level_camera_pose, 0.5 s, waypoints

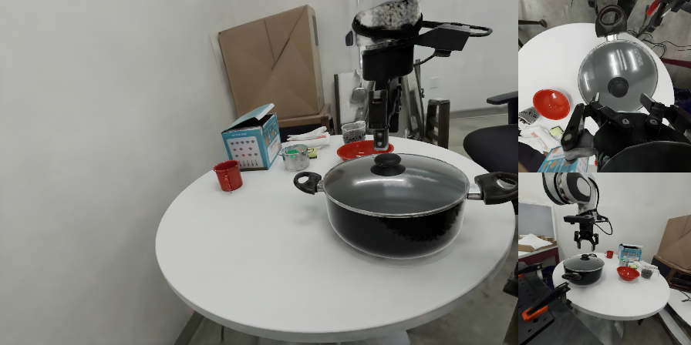R 201 182 445, 0 100 0, -59 0 -81, 89. Camera 367, -9 40 91, 98 21 0
R550546361500600500441500419089

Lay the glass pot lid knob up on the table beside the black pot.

R550552360500600500441500419080
